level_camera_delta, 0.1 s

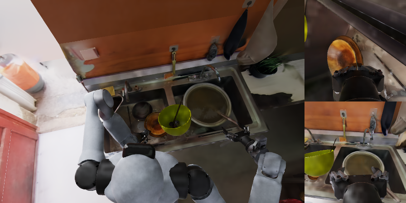R 430 993 302, -25 58 78, 95 -2 32, 90. L -22 1338 357, 43 78 45, -52 62 -58, 5. Camera 1409, -1 91 41, 100 1 0

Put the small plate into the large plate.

L497494496500500500511
